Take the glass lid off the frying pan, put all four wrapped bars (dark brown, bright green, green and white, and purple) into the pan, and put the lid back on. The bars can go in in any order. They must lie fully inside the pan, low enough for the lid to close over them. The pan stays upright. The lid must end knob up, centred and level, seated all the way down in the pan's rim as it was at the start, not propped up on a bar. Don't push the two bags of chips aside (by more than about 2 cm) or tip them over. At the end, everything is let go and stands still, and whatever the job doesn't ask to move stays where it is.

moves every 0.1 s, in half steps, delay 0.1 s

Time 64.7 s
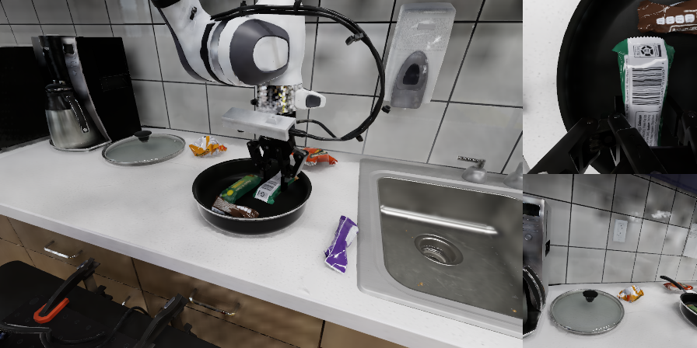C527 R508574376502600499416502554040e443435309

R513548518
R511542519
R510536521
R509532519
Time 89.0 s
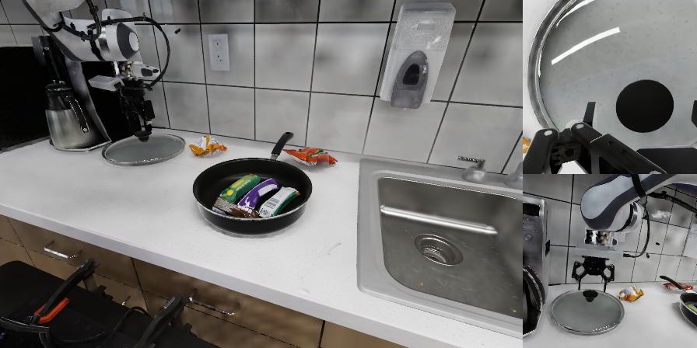C527 R396572462501600497417502556088e413470349

R498524510
R499522508
R499522508
R499522508
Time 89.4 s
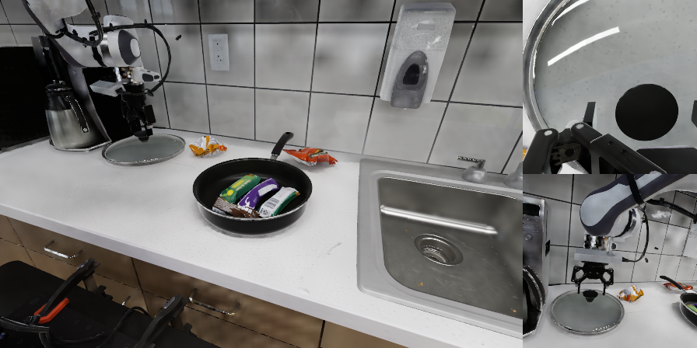C527 R395575462500600498417502556088e413472350

R501516507
R501510507
R501506507
R501504507
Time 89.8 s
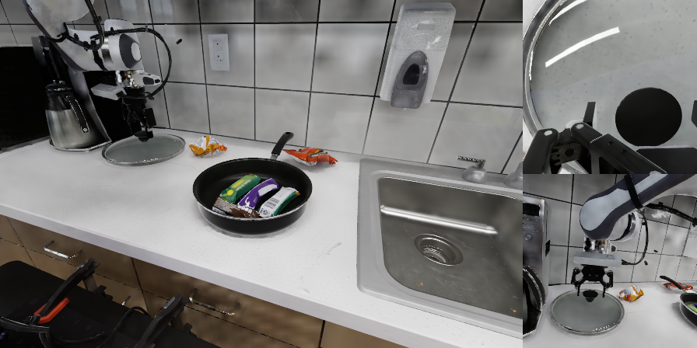C527 R395577462500600498417502556088e413473351

R501504507
R501504504
hold
R502502496
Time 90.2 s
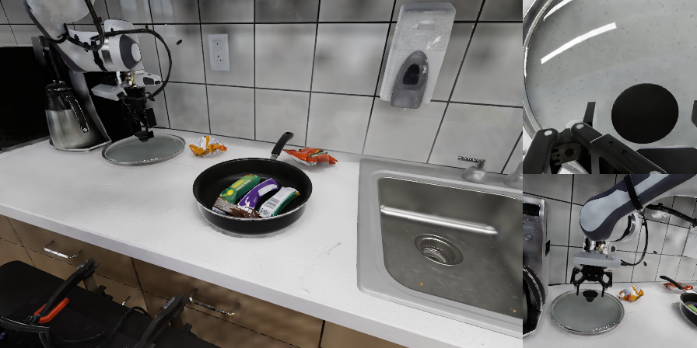C527 R395578463500600500417500555088e413473351

R502500496
R500498494
R502496496
R502496496
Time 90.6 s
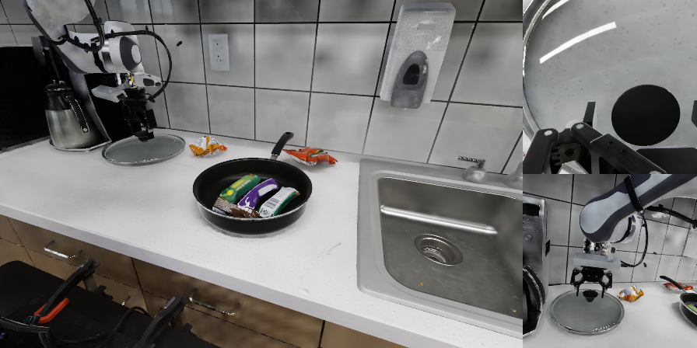C527 R395578463500600500417500555088e413473351

R502496496
R502494496
R502494496
R500494497
R500496497
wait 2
